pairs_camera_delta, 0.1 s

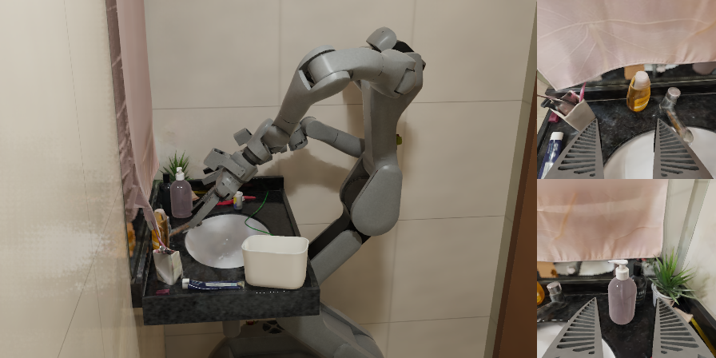R -215 -11 2062, -91 41 10, -6 -35 94, 92. L -219 112 1748, -68 71 20, -5 -32 95, 90. Camera 836, 0 -94 -34

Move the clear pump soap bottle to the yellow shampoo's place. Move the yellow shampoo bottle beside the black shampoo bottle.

R: position x=-7 y=+5 z=-4 rotation rx=+0.1 ry=+0.1 rz=+0.1 grip=+2 | L: position x=-11 y=+2 z=+9 rotation rx=+0.3 ry=-1.6 rz=+1.5 grip=+2
